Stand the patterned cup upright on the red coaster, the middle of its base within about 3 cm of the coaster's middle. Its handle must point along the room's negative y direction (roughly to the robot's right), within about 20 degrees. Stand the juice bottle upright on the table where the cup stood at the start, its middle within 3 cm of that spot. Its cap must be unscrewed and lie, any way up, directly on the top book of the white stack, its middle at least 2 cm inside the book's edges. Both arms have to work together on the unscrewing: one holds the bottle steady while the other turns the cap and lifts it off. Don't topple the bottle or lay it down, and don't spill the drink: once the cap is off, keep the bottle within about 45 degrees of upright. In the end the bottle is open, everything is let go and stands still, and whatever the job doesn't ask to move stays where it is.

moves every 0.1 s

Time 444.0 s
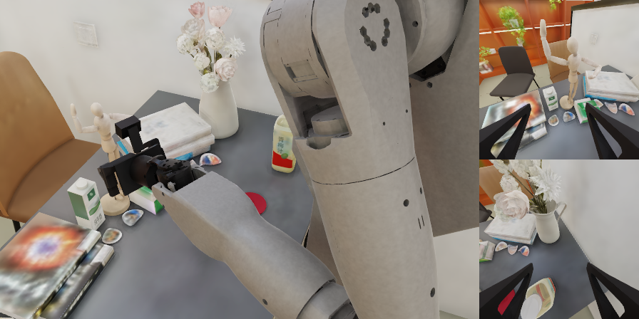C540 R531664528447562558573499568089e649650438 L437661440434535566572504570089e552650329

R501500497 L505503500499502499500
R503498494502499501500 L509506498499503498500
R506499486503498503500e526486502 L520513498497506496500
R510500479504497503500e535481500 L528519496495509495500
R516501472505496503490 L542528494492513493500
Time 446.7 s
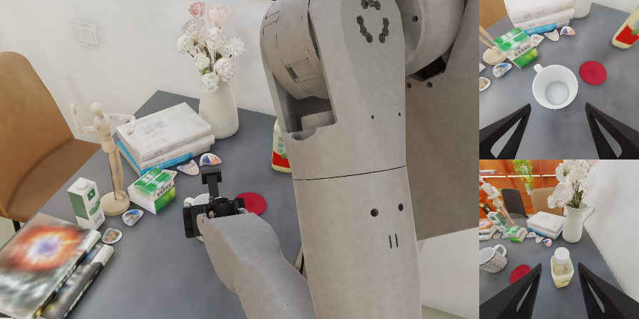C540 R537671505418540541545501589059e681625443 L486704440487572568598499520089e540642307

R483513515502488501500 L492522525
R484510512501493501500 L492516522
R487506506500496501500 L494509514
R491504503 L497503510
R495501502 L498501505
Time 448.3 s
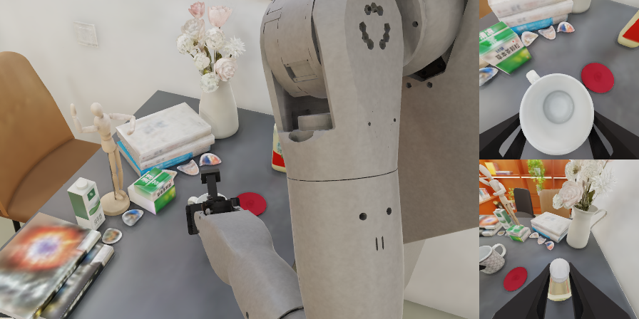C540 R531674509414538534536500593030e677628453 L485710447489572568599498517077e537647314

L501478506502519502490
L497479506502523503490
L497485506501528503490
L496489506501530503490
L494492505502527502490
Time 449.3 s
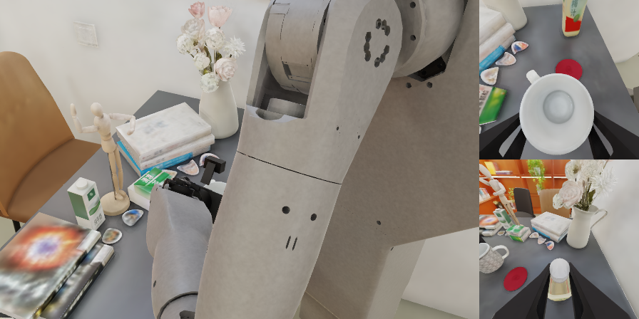C540 R531674509414538533536500593030e677628453 L488704450534572561588500452077e495643313

L500497502
L499496502
L499496502
L499496502
L500497501
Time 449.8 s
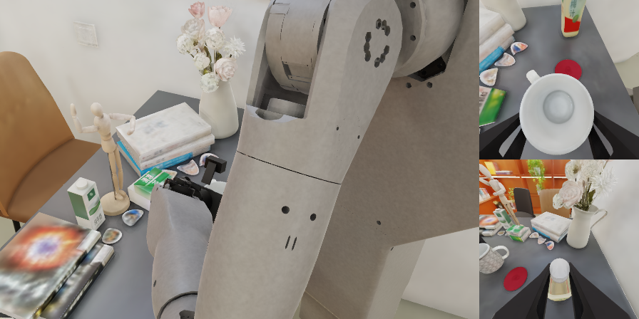C540 R531674509414538533536500593030e677628453 L488704450534571561587500451077e495643313

L500497501
hold
hold
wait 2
L503500503500503500490
L506501506500506499490
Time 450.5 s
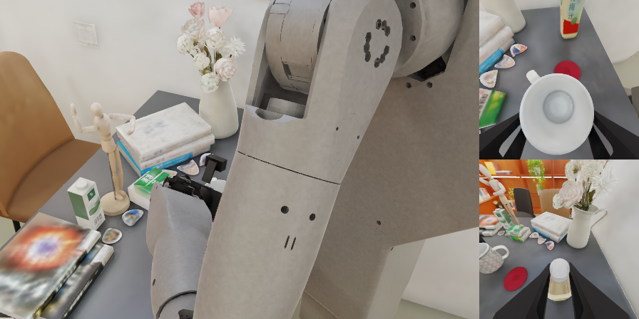C540 R531674509414538533536500593030e677628453 L489703451536571561586499449077e494643315

L511501513500512500490
L515502518500517501490
L518500524500520501490
L510498521501514501490
L509498524501515501490
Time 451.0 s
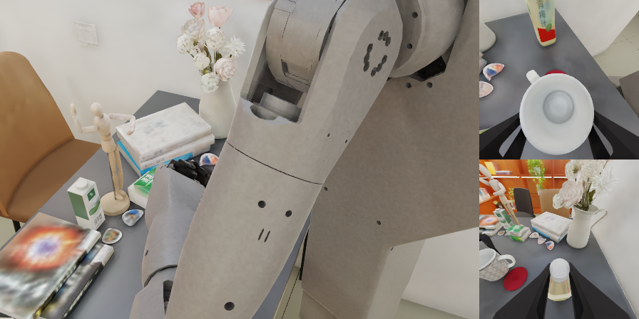C540 R531674509414538533536500593030e677628453 L497704458552571547568499427077e485646327

L509500517501513501490
L517503520500517501490
L521503526501521500490
L518507525500519500490
L512508524502513500490
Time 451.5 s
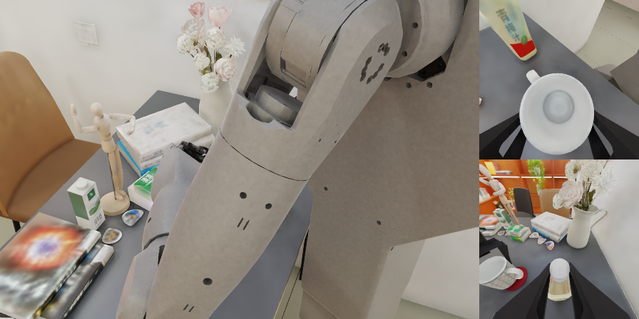C540 R531674509414538533536500593030e677628453 L507706464564571529544498410077e480648342

L504510514501506501490
L502514505
L503510501
L502508499
R500496500 L502503501500500499514
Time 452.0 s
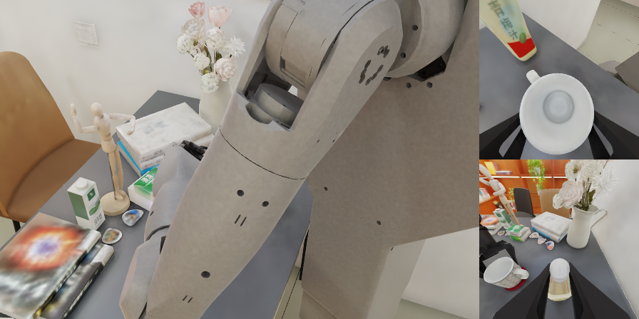C540 R531674509414538533536500593030e677628453 L507710468565571527539500408077e480649347

R500492499 L503503500500500499514
R499478499 L499499499499500500513
R497466498 L494497496
R493446496502499503490 L486490493499498500500
R490431496503499505490 L478485489499497500500
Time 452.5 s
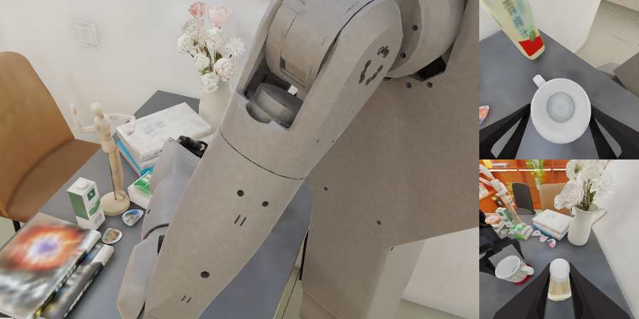C540 R532666507416544532536502593030e679626454 L505704469566569529539501408089e479648346

R483428490503497506490 L474485480499492498500
R479435482503495505490 L475486476500487497500
R470450470502491504490 L484496472501483495500
R477465480503493505490 L496508473500487495500
R474469480503492505490 L502512474500486494500
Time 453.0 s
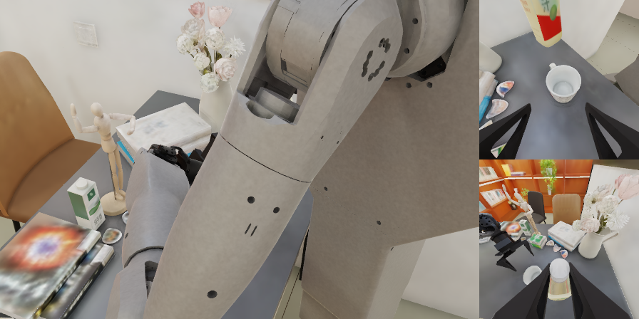C540 R523648496413543523527502596030e676628459 L493696461562563546558503419089e479644331

R484476492503497504490 L501508481500488495500
R473477478502492505490 L500507481501486495500
R477480481503493506490 L500511480502485495500
R469482472502490505490 L500511480503482495500
R476482482502493505490 L505515476502484494500
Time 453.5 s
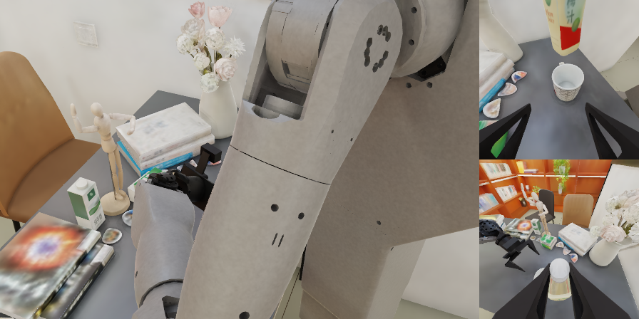C540 R514646485411543512514502599030e670632464 L490696456551554567578503437089e490643317

R469482476502491505490 L507515476503484494500
R475482481502492506490 L505514478503484495500
R469483474502490506490 L503514479504482495500
R475482481502492505490 L505513480504484495500
R465481471501488505490 L506516478505482495500
